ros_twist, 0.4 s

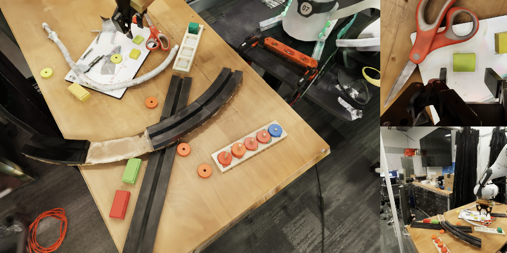R 469 -351 49, 0 0 -100, 97 24 0, 49. Camera 800 242 635, -32 -33 -89, -71 70 0

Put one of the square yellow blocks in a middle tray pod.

twist: {linear: {x: 0.002, y: 0.001, z: -0.027}, angular: {x: 0.00, y: 0.00, z: 0.01}}
gripper: {position: 0.048}
